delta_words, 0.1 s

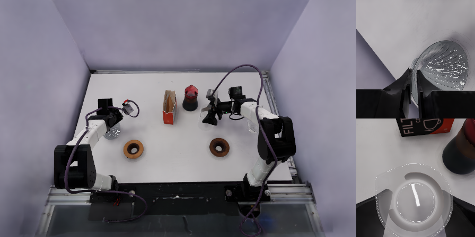R 142 850 533, -86 48 19, 24 5 97, 69. L -355 870 504, -14 80 59, 59 54 -59, 5. Camera 953, 0 86 51, 100 0 0

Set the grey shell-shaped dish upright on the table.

R right 16 up 20 away 26 tipaway 3 cw 15 tipleft 2 close 42 L right 0 close 5
